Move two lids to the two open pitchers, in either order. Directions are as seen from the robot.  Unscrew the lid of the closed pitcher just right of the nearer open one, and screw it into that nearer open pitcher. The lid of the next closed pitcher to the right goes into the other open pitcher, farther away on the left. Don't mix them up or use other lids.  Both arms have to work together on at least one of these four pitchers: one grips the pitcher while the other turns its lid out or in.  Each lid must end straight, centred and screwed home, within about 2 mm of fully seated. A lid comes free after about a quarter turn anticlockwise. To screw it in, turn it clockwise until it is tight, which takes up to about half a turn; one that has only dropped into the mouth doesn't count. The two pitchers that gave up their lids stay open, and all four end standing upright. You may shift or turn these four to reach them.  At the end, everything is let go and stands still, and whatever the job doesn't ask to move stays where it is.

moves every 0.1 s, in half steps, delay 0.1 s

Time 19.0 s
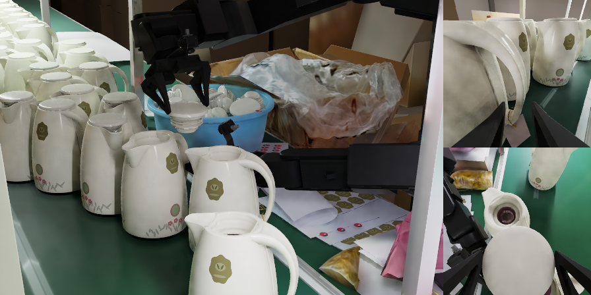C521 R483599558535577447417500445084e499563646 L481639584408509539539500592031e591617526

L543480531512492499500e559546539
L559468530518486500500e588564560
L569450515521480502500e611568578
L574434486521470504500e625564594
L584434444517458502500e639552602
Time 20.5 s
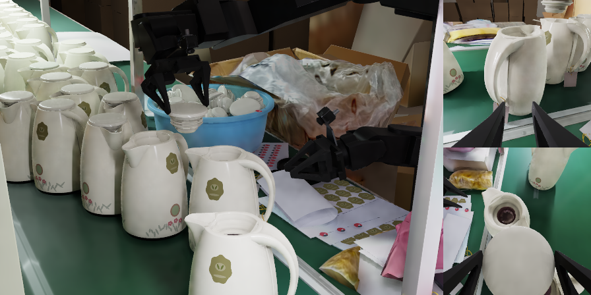C521 R483600558535577447417500445084e499563646 L532630552406524475474499597031e654633565

L497498496
L497498496
hold
hold
hold
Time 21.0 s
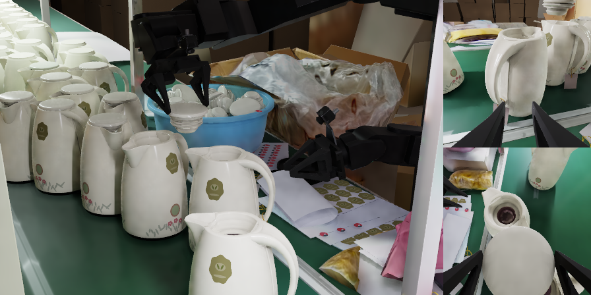C521 R483600558535577447417500445084e499563646 L532629551406523474473498596031e654633565

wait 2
R521500486500496500490 L516512486497510505500
R541500472500492500490 L534522472497520510500
R563500460498486499490 L540544444490522506514
R576500451498482499490 L529552429488522505514
R583504443496480498490 L496548437490522506508
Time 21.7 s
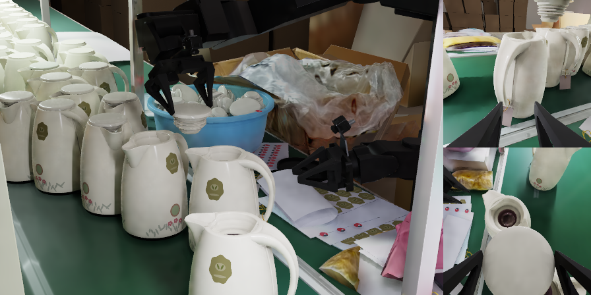C521 R486599556535578448417499444084e500564645 L536631547402513486486495599040e660631555

R585510442496480498490 L473540437489522508500
R576528451497486496490 L474524453492512503500
R570540459499490497490 L492518471493502496500
R552530472498494495490 L481512493
R539504480496492496490 L463516497
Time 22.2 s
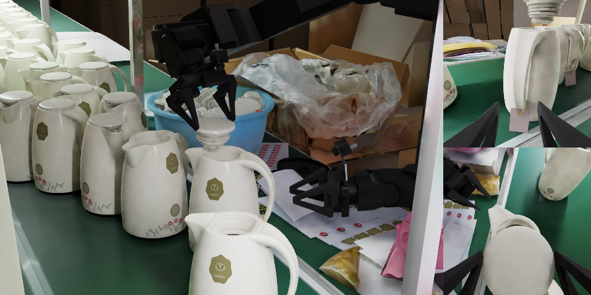C521 R498605548538579451421500438084e501568640 L533637538400507497496499600044e658630540

R524488483495494497490 L466514496
R522488482494496499490 L462502503
R522490482494496499490 L469506509
R523490485495494497490 L467508508
R520500488 L474504507
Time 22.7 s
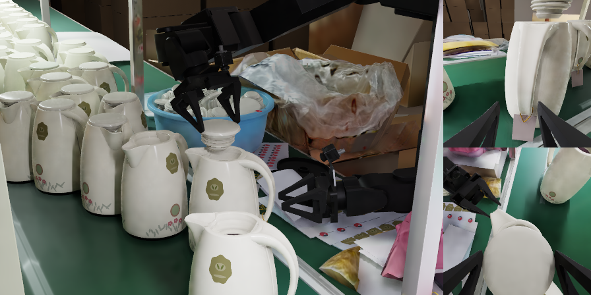C521 R500605546539578450422499438084e501570639 L527639536400508496496499600044e653631539

R513502491 L479504507
R505504498 L479506510
L476504508
L476504508
L480504508
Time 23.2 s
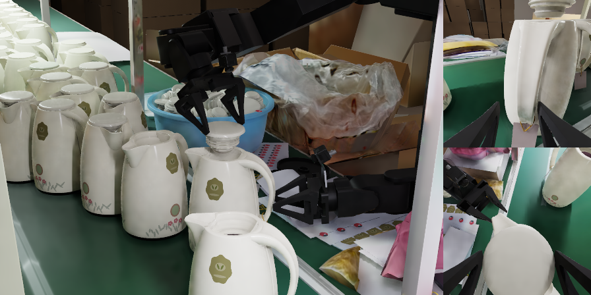C521 R502605545540577451423500437084e502570638 L523639536400508496496499600044e649632539

L482504509
L487502509
L489500508
L492500507
L492500507
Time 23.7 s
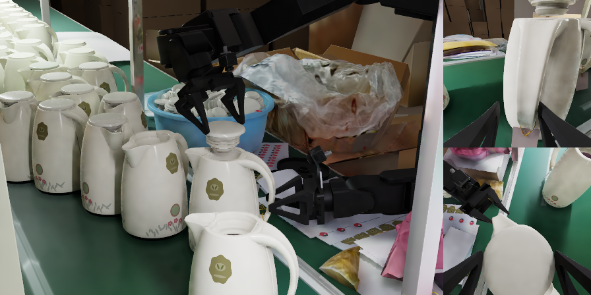C521 R502605545540577450423500437084e502570638 L521640536400508496496499600044e647632539

L494500504
L496502503
hold
hold
hold
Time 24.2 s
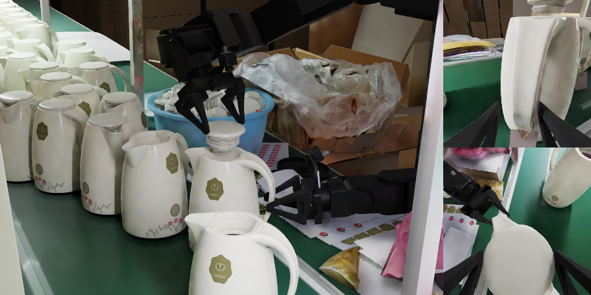C521 R502605545540577450423500437084e502570638 L520640537400509497497500600044e646632538

hold
R500504500 L500500500500500500460
R500512500 L500500500500500500460
R500514500 L500500500500500500470
R500520500 L501500498500500500479
R499520497 L501500498500500500479
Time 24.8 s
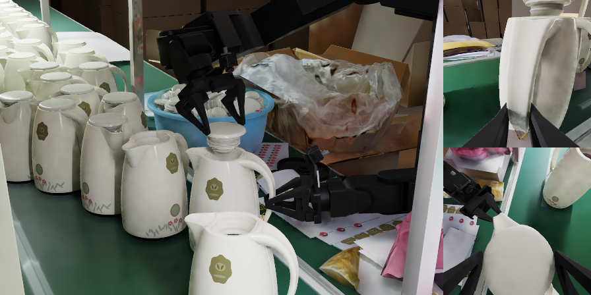C521 R502606545541576450423500436084e502571638 L520640537400508498498500600021e646632538

R499516497 L501500498501500498479
R498518499
R497520501
R498518499
R498518499
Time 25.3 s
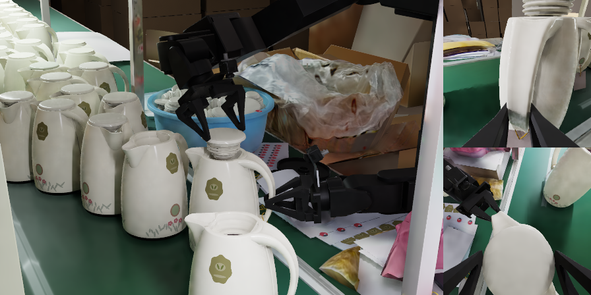C521 R502609545541576450423500436084e503573638 L520640537400509498498500600021e646632538

R498520499
R497522501
R498524504
R498528504
R497530505
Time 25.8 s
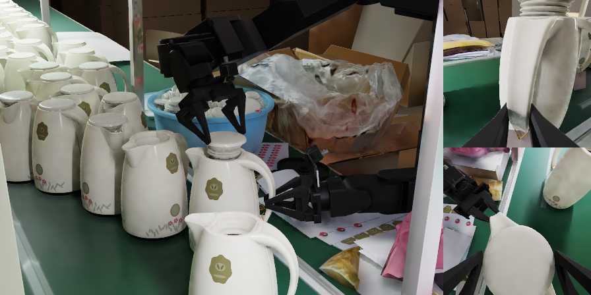C521 R502610544541575449423498436084e503575637 L520640537400509498498500600021e646632538

R496534507506502501490e500502500
R497538510506502501490e501502503
R496532512506500501490
R497528510
R496532512
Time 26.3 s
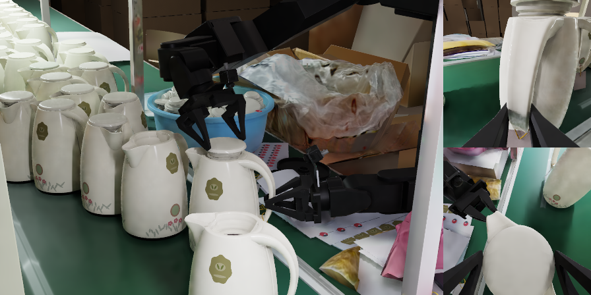C521 R502613543541575448423498436084e504575637 L520640537400509498498500600021e646632538

R497530510
R497524510
R497524510506502501490
R497524510506502501490
R497524510506502501490
R497524510506502501490
R497522510
R497522510
R497522510
R496522507504514500490
R496522503504528500490
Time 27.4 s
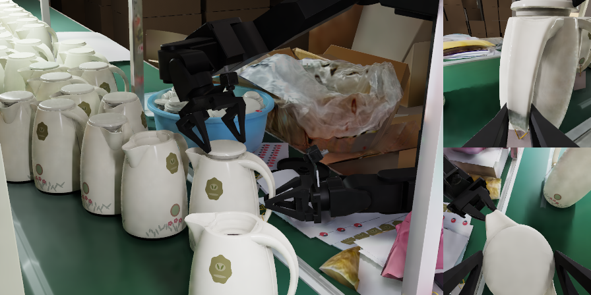C521 R502614543540575448422498437084e504577637 L520640537400509498498499600021e646632538

R497522510505534498490
R498522513504534500490
R498520513504534500490
R498518513504532502490
R500518513504530502490
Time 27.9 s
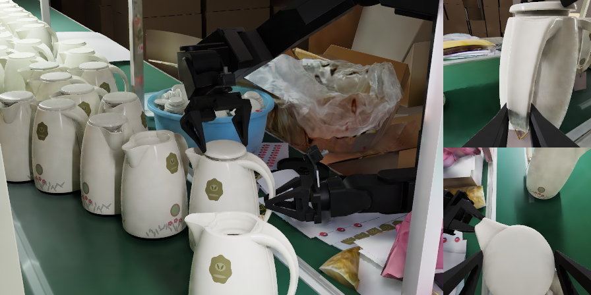C521 R502614542525575439408499462084e507584645 L520640537400509497497499600021e646632538

R500518513504532502490
R501514512504532502490
R501510512502530501490
R502506510501528503490
R502506510501530503490
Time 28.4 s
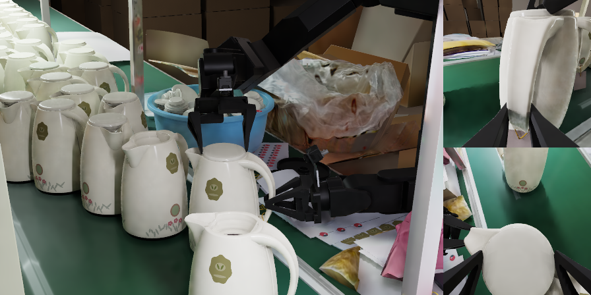C521 R501616542506576435400500491084e511593649 L520640537400509498498500600021e646632538

R504508511502530501490
R504508509503530499490
R504508509503530499490
R505508507502530501490
R505508507502530501490
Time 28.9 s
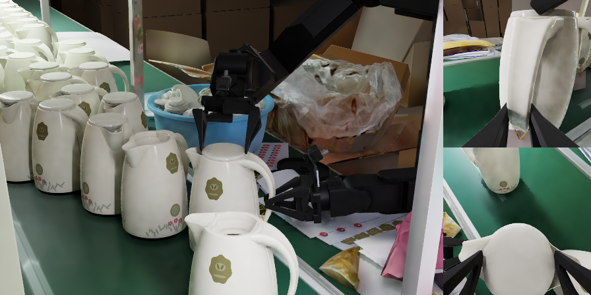C521 R500616543487576436402500520083e516600649 L520640537400509498498500600021e646632538

R505508507503530499490
R505508507501528498490
R506508505501528498490
R506508505501530498490
R506508505503530499490
